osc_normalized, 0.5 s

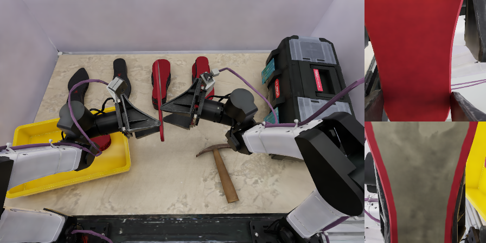R 293 31 221, 25 97 7, 21 2 -98, 90. L 260 59 214, 26 -97 4, -22 -2 98, 49. Camera 0 -7 694, 49 -1 -87, -1 -100 0

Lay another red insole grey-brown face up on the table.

[0.000, 0.000, -0.001, 0.000, 0.000, 0.000, -1.00, 0.000, -0.003, -0.006, -0.005, 0.009, -0.008, 0.81]
